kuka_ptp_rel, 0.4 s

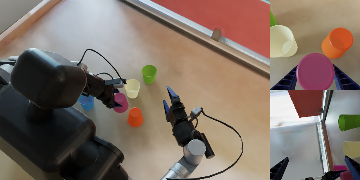R joints -10 -32 -9 -85 -117 61 -83, 453 -192 220, 65 76 -7, -11 0 -99, 103. L joints -36 40 -48 -120 33 65 68, 365 -1 108, 41 -49 -77, -76 -65 0, 62. Camera -126 -432 1300, 42 29 -86, 57 -82 0

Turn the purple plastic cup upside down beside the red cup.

R: GRIP(103.4)
L: PTP_REL {A1 0.76, A2 -0.91, A3 -0.95, A4 1.94, A5 -1.32, A6 -1.75, A7 0.54}
L: GRIP(56.9)
